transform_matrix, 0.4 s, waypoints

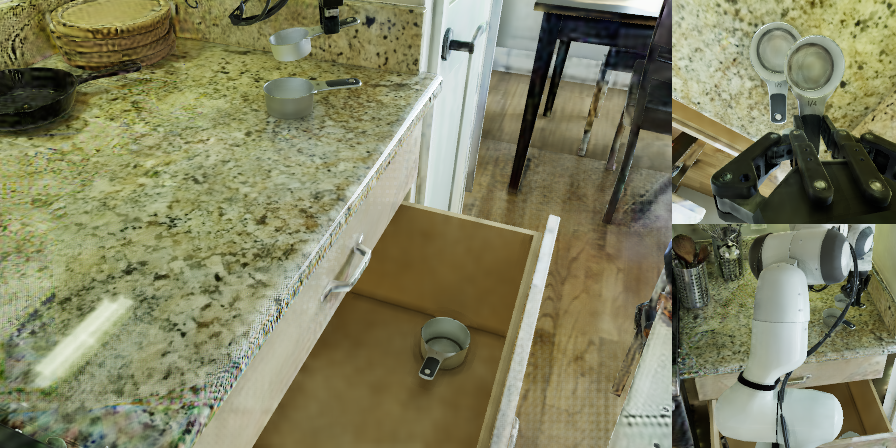R 635 -242 112, -5 -5 -100, 70 -72 0, 25. Camera 159 443 379, 45 -67 -59, -83 -56 0
matrix: 0.714 0.698 -0.046 0.635 0.696 -0.716 -0.051 -0.242 -0.068 0.004 -0.998 0.112; gripper: 0.025

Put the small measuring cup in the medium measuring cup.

matrix: 0.714 0.699 -0.048 0.625 0.697 -0.715 -0.048 -0.227 -0.068 0.001 -0.998 0.107; gripper: 0.001
